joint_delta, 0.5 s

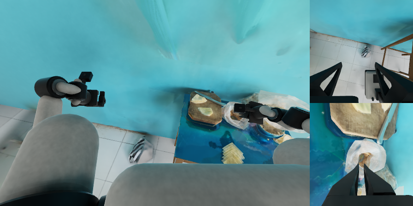R joints 25 84 18 -118 1 11 -39, 488 -403 90, 50 12 -86, 86 -20 48, 12. L joints 7 35 30 -133 64 89 20, 481 345 197, 58 1 -81, 1 -100 0, 89. Torso joints 657. Base. Camera 63 61 619, 70 0 -72, 1 -100 0

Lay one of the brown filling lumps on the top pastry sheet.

R329379347640312338457501 B500500500
